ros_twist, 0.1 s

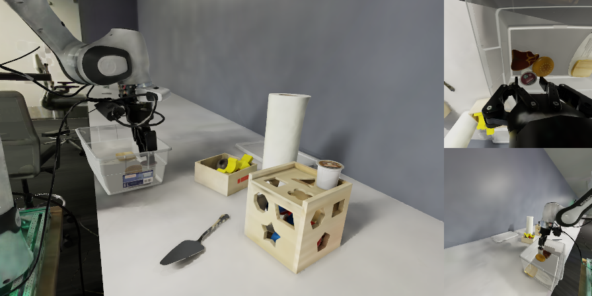R 350 147 69, 11 2 -99, -16 99 0, 60. Camera 209 -628 359, 42 85 -31, 90 -43 5

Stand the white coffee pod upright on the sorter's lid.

twist: {linear: {x: 0.002, y: 0.000, z: -0.024}, angular: {x: 0.00, y: 0.00, z: 0.00}}
gripper: {position: 0.060}
